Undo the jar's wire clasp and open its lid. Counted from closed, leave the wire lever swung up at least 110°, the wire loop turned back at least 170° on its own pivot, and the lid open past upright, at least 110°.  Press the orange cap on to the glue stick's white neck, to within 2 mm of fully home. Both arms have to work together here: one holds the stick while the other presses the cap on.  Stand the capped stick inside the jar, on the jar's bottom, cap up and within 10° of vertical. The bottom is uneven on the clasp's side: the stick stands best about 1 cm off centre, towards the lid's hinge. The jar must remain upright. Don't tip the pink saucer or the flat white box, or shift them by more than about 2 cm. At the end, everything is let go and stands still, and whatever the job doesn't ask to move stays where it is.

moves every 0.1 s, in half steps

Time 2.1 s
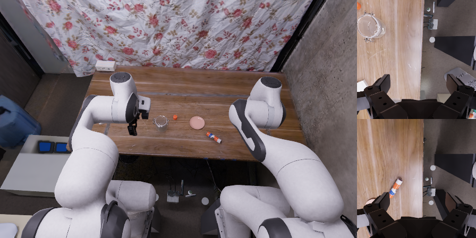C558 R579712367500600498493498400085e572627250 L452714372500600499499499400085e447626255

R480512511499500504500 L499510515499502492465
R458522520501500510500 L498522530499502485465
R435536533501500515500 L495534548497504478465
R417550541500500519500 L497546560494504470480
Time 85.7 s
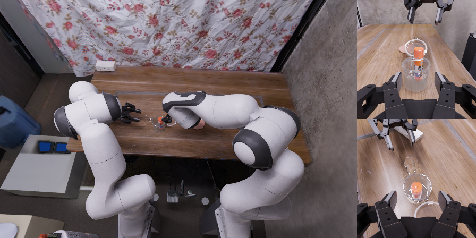C558 R485742407444579526542500591064e564626316 L447755415595530493493499400050e425648348

R495506504
R497504505
R498502507
R498500507
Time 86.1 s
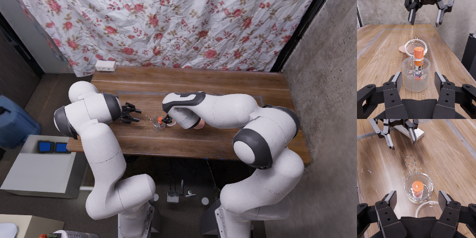C558 R485743406444579525542501591064e564626317 L447755415595530493493499400050e425648348

R496498508
R496496508
R497498505
hold
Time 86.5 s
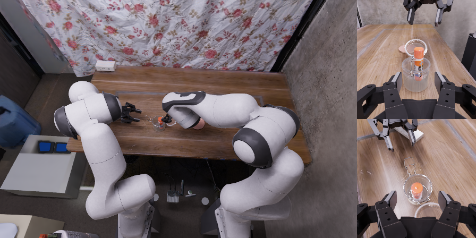C558 R485742407444579525542501591064e564626317 L447755415595531493493499400050e425648348

hold
hold
hold
hold
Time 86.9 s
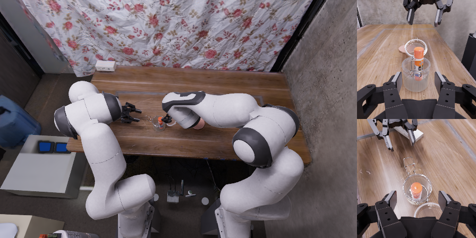C558 R485743407444579526542500591064e564626317 L447755415595531493493499400050e425648348

hold
hold
hold
hold
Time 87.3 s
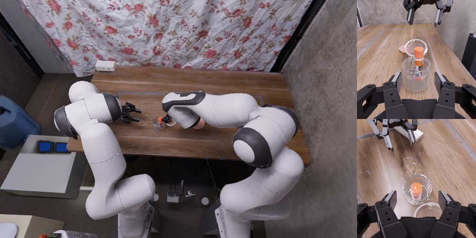C558 R485743407444579526542500591064e564626317 L447755415595531493493499400050e425648348

hold
hold
hold
hold
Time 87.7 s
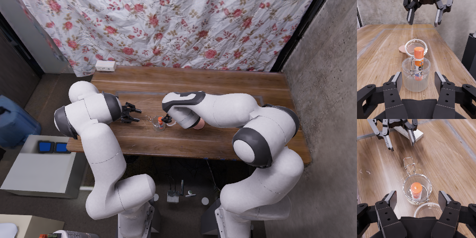C558 R485743407444579526542500591064e564626317 L447755415595531493493499400050e425648348

hold
hold
hold
hold
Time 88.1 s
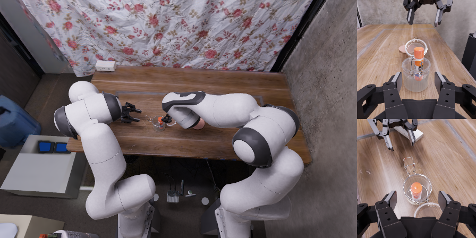C558 R485743407444579526542500591064e564626317 L447755415595531493493499400050e425648348

done
